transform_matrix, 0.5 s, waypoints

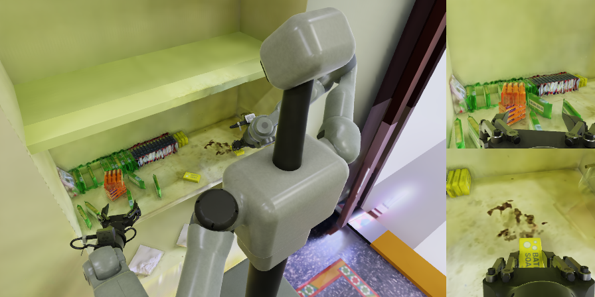R 424 -165 68, 61 -8 -79, -11 -99 1, 37. L 355 369 125, 89 -37 -27, -39 -92 0, 89. Camera -353 424 926, 62 -42 -66, -55 -83 0
right matrix: 0.788 -0.115 0.605 0.424 -0.087 -0.993 -0.076 -0.165 0.610 0.007 -0.793 0.068; gripper: 0.037
left matrix: 0.249 -0.385 0.889 0.355 -0.103 -0.923 -0.371 0.369 0.963 0.001 -0.269 0.125; gripper: 0.089

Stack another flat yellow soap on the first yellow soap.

right matrix: 0.724 0.439 0.532 0.425 0.353 -0.898 0.262 -0.037 0.593 -0.002 -0.805 0.103; gripper: 0.000
left matrix: 0.249 -0.384 0.889 0.355 -0.102 -0.923 -0.370 0.370 0.963 0.001 -0.270 0.125
